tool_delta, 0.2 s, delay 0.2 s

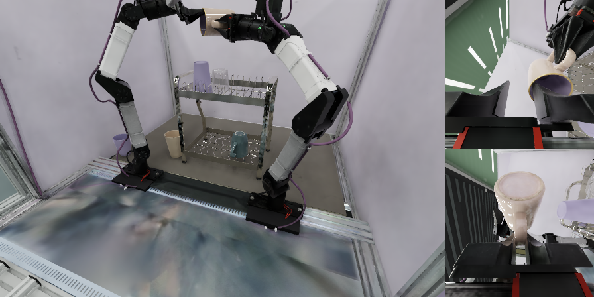R -11 -12 806, -58 -11 81, -6 99 8, 18. L -70 -81 859, 98 -20 3, 20 94 -27, 54. Camera 584, 0 51 86, 100 0 0

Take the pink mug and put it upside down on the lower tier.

R501497499502501499482 L491518508494498497501
